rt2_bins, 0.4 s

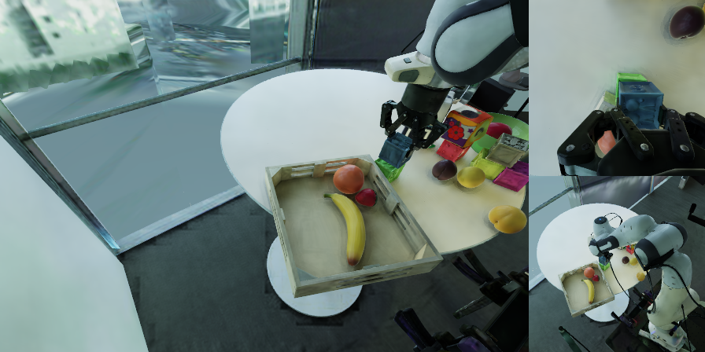R 545 -79 107, -1 1 -100, -99 -10 1, 50. Camera 315 453 503, 59 -37 -72, -53 -85 0

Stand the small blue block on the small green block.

0 126 128 125 128 128 128 224
